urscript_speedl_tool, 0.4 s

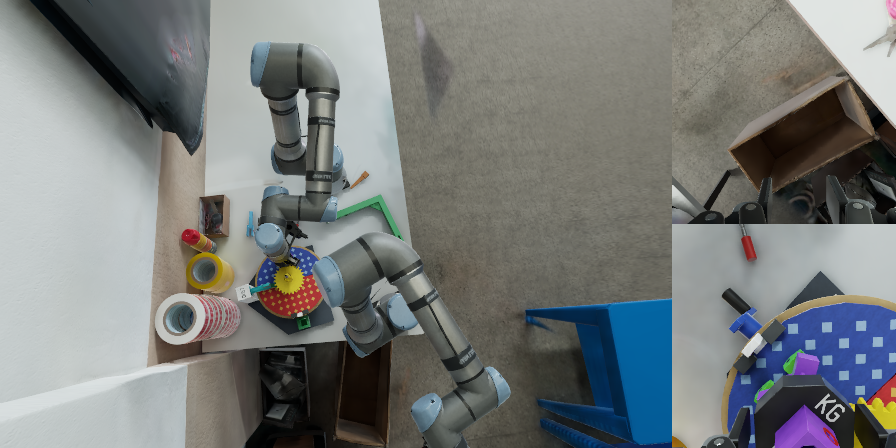R -186 1258 218, -1 100 -2, 87 0 -49, 74. L 273 1158 -308, 0 100 0, -59 -1 -81, 41. Camera 1429, 0 96 26, 100 0 0

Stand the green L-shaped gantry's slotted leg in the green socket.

speedl(in_tool([0.001, 0.001, -0.077, 0.00, 0.00, 0.00]), a=5) # right
rq_move(39) # right
speedl(in_tool([0.000, 0.000, 0.000, 0.00, 0.00, 0.00]), a=5) # left
rq_move(136) # left
